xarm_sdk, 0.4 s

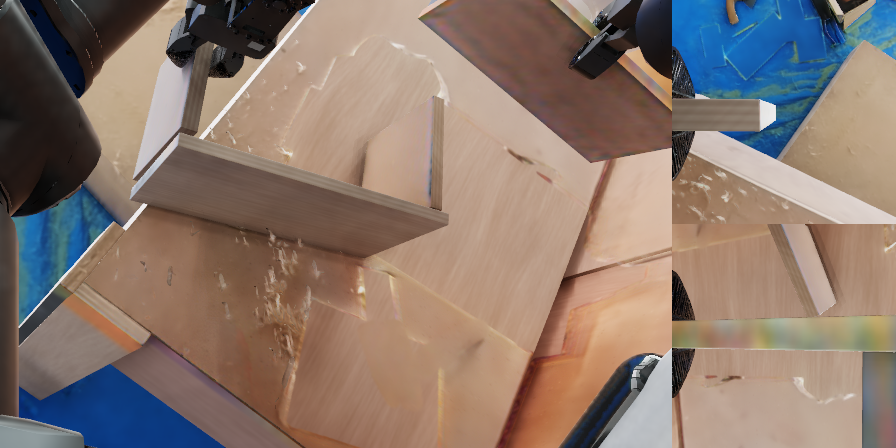R 603 -246 388, 19 -29 -94, 94 -24 26, 14. L 553 105 146, 13 0 -99, 7 -100 1, 19. Camera 73 245 855, 41 -41 -82, 15 -85 50
right.set_servo_cartesian([603.4, -246.1, 388.2, 164.5, 13.3, 71.9])
right.set_gripper_position(131)
left.set_servo_cartesian([552.8, 104.6, 146.2, 179.6, -7.5, 3.8])
left.set_gripper_position(176)

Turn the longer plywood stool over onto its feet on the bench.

right.set_servo_cartesian([603.4, -246.1, 388.1, 164.5, 13.3, 72.0])
right.set_gripper_position(0)
left.set_servo_cartesian([553.9, 106.0, 141.3, 179.8, -6.2, 3.5])
left.set_gripper_position(0)
